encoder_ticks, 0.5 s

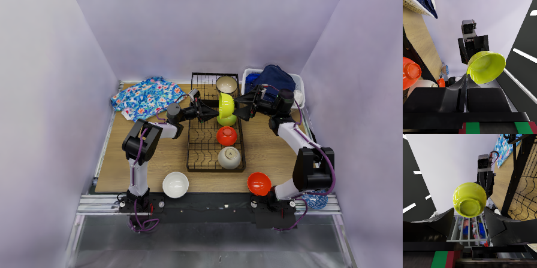R joints 3 87 56 30 -66 90, 350 -114 295, 35 93 -1, -3 0 -100, 78. L joints -26 117 61 75 51 -106, 356 -37 237, 19 -96 20, -2 20 98, 3. Camera -162 36 949, 49 -1 -87, 0 -100 1
2079,3043,2686,2384,1293,3067,78,1756,3374,2744,2898,2634,837,3

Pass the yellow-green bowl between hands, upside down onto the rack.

2077,3052,2693,2390,1292,3066,39,1756,3374,2744,2898,2634,837,0
